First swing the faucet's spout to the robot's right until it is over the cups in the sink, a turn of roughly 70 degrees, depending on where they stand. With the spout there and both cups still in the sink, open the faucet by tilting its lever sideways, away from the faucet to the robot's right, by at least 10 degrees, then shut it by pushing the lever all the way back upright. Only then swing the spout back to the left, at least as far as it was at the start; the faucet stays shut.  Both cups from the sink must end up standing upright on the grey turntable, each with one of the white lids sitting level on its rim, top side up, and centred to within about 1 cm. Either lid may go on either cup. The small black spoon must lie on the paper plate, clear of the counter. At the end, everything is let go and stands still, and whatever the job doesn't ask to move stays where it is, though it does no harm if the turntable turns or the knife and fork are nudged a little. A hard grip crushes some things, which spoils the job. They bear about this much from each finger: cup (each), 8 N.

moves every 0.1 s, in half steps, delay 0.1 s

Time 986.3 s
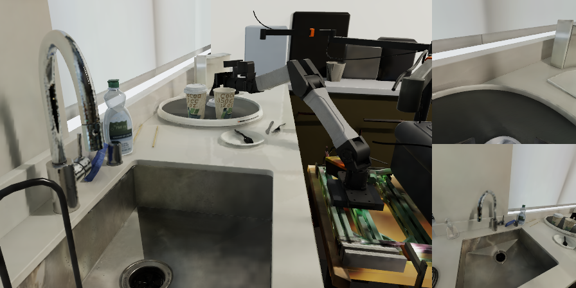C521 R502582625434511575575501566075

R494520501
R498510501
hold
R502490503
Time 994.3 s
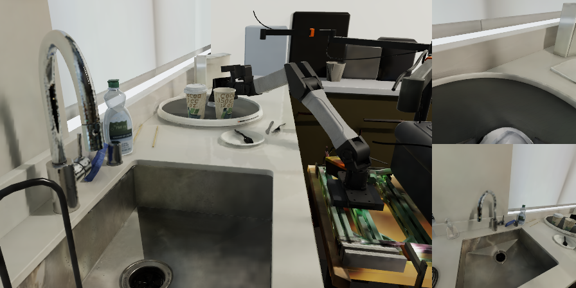C521 R501588625435518574575501566073

R498462504509500506500
R498460504509500506500
R498456504507500507500
R497452502507500507500
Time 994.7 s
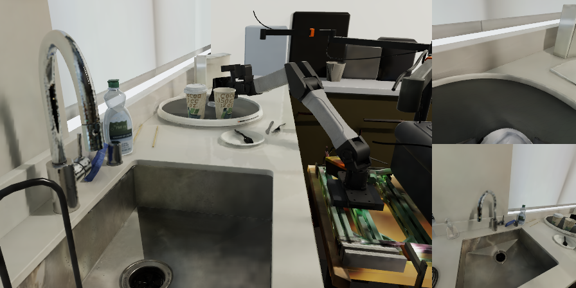C521 R501587625435517574575501566073

R496450505507500507500
R495458503506500506500
R497466502505500504500
R498478501
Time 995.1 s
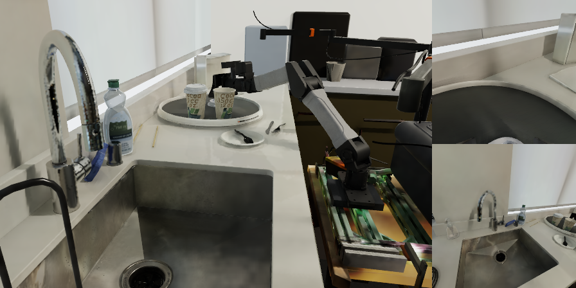C521 R501583625435514574575500566073

R498484501
R498486501
R498484501
R499484503
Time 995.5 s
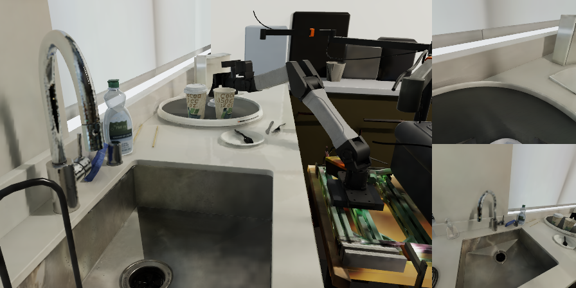C521 R501583625435515574575500566073

R499484503
R498488501
R500494500
hold
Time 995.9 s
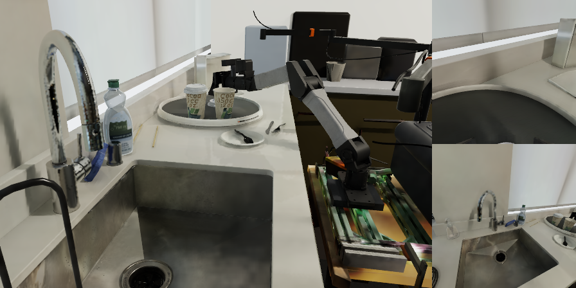C521 R501581625434513574575500566073

hold
hold
hold
R497502499498500501491
R499502498498500501491
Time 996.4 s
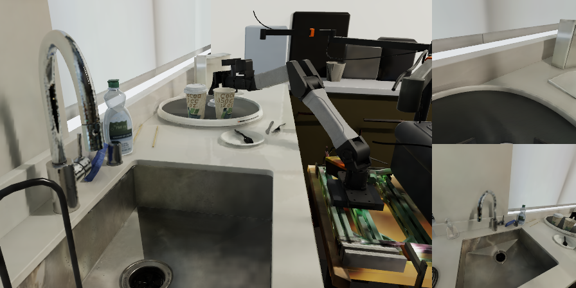C521 R501580625434513574575500566069

R500502500498500501495
R500502500500500500506
hold
hold
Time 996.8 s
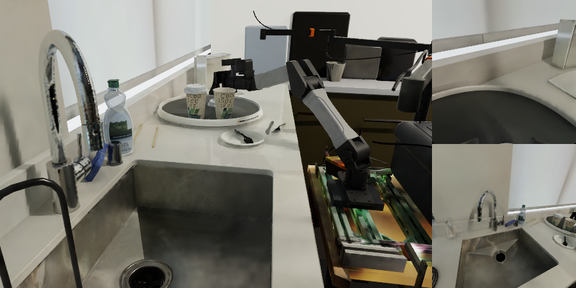C521 R501580625434513574575500566065

hold
R500510500500500500510
R500516500500500500510
R500520500500500500506
R500526500
R500532500
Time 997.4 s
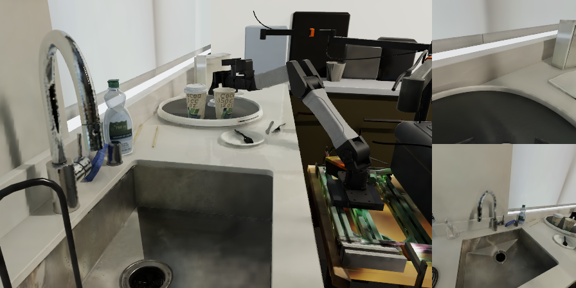C521 R501580625434512574575500566074

R500540500
R500536500
R500534500
R500532500
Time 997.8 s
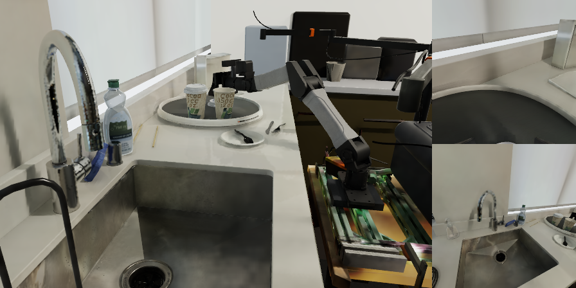C521 R501581625434512574575500566074

R500532500
R500532500
R500532500
R500530500
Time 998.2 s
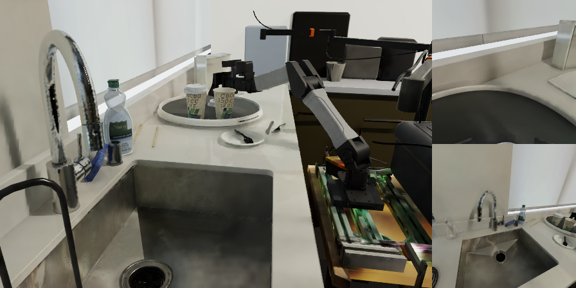C521 R501582625434512575575500566074

R498524501
R498518501
R498518501
R498520501
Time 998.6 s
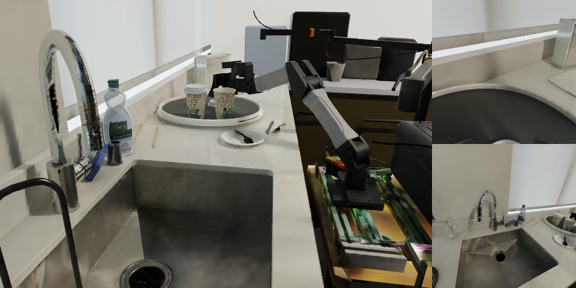C521 R501582625434511575575500566074

R500520500
R500520500
R501518502
R498516501
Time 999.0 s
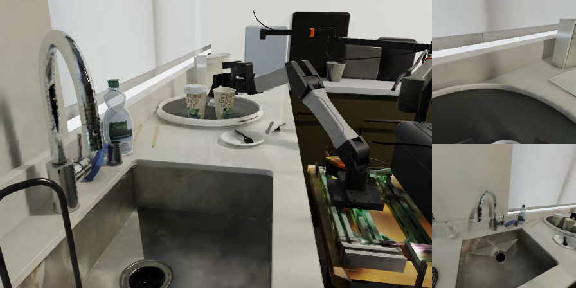C521 R501583625434511575575500566074

R498514501
R498514501
R501510502
R501504502
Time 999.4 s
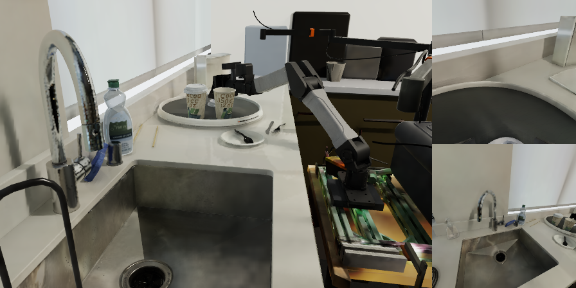C521 R501585625434513574575500566074

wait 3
R501500494
R505502490
R505502490
R506496491
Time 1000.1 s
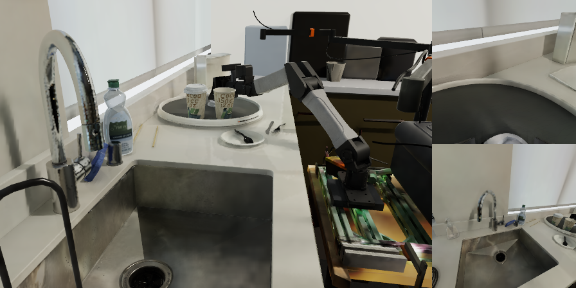C521 R501589625435515574575500566074

R502474496
R502476496
R502476496
R502476496
R502476496
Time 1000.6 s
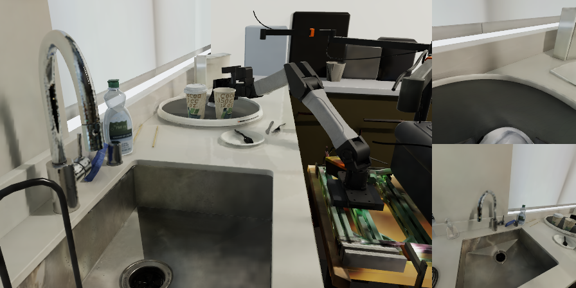C521 R501588625435514574575500566074

R502476496
R502478496
R502478496
R502478496
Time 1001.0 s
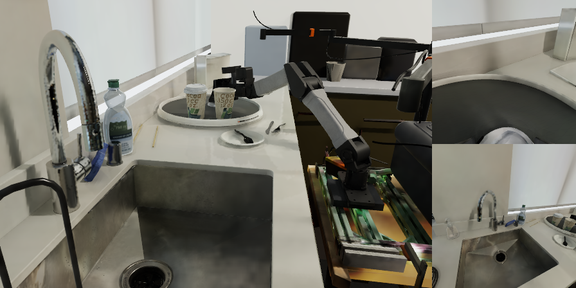C521 R502588624435514574575500566074

R502478499
R500482500
R500488500
R500496500
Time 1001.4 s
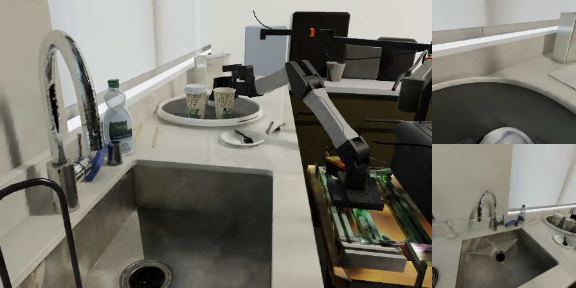C521 R502586624434513574575500566074

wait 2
R498498501
R497498499
hold
R497496499
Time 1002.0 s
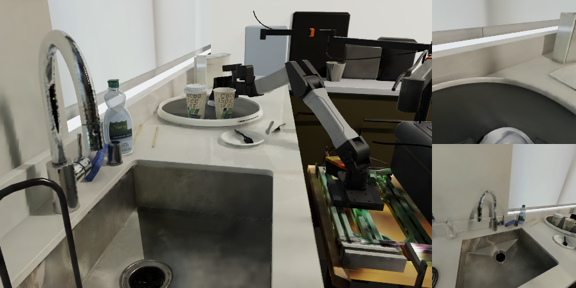C521 R502586624434513574575500566074

R497496499
R497496499
R497494499
R497494499
R497494499
R497494499
R497494499
R497494499
R497494499
R497494499
R497494499
R497496499
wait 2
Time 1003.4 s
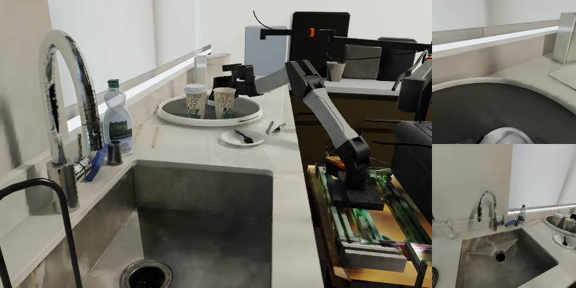C521 R502586624434513574575500566074

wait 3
R501506502501500502500
R499512503
R499520503
R499528503
R501532502
R501538502
R501548502
R502558499
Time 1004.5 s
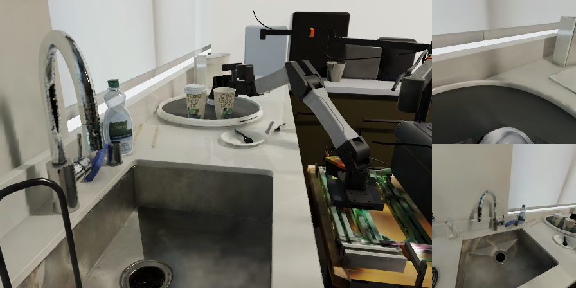C521 R501584624434511574575500566074

R503566498
R503566498493500497500
R502560499493500497500
R503556501
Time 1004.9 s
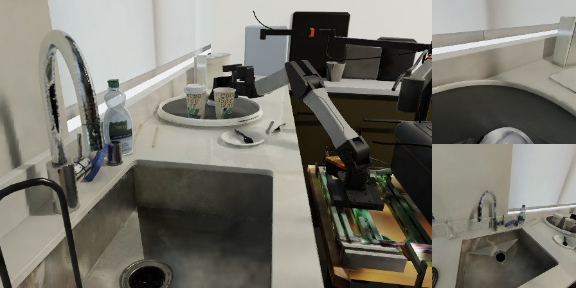C521 R501585624434510574575500566074

R503556501
R503556501
R503556501
R503554501
R503552501495500496500
R501544502
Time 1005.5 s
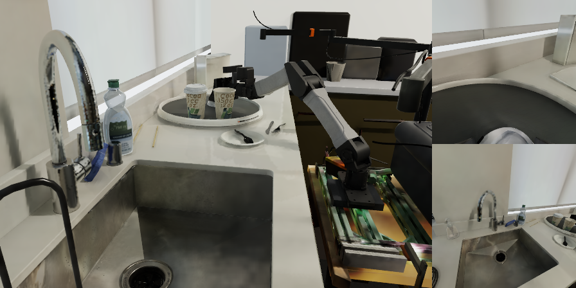C521 R501587624434511574575500566074

R501536502
R501528502
R503528501495500496500
R503528498492500495500
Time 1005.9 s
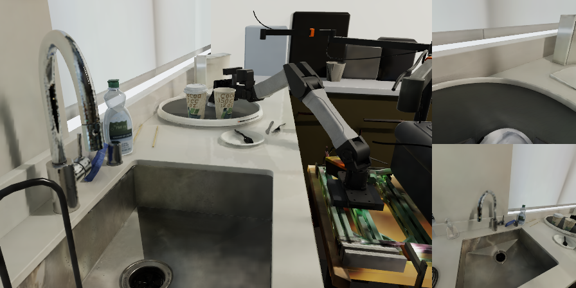C521 R501588624434509575575500566074

R503528498492500495500
R503526498492500495500
R503526498492500495500
R503526498492500495495
R502524496492500495495
R502524496494500494495
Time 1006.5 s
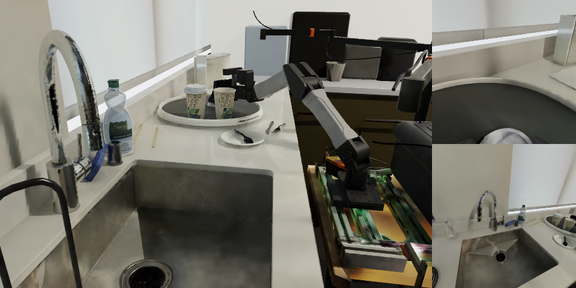C521 R501588624434509575575500566073

R502524496494500494508
R503524498495500496500
R503522498495500496500
R503522498495500496500
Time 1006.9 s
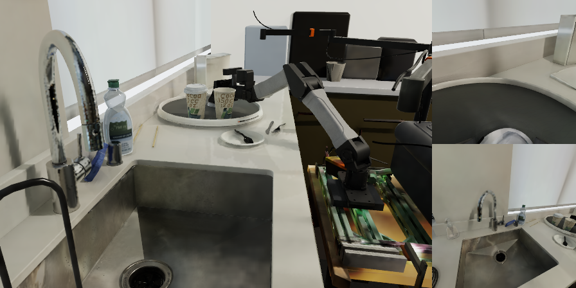C521 R501588624434509575575500566073

R501522497495500496500
R501522497495500496500
R501522497495500496500
R502522496495500496500
R502522496495500496500
R503522498495500496500
R504504495491500494500
R505488492487500491500
R506462491487500491500
R508438490489502493500
R524408490491504494500
R539380487495506496500
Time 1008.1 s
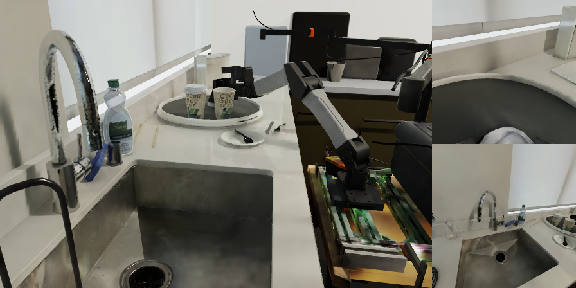C521 R501589624434516574575501566073

R551350480498506497500
R542350483504506502500
R529352494514504508500
R517350504523504514500
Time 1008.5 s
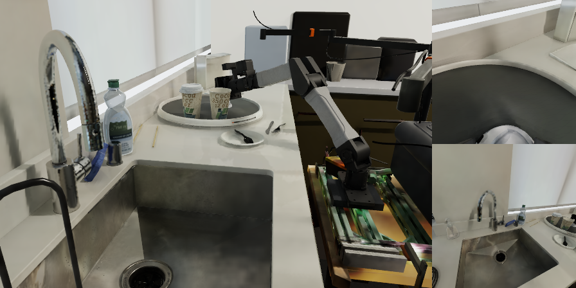C521 R506589620437532571576503565073

R509350506527502516500
R507350507527502516500
R507350507527502516500
R507352507528502518500
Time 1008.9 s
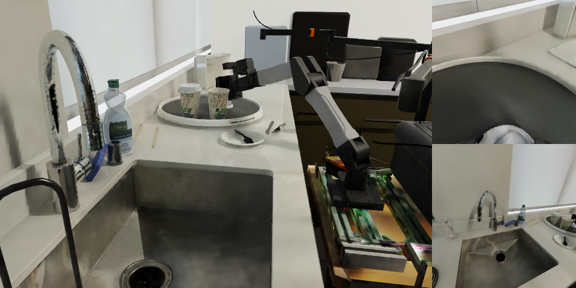C521 R507588620438533571576503565073

R503356508528502518500
R516342499524504516500
R530340491519504512500
R547354480511506507500
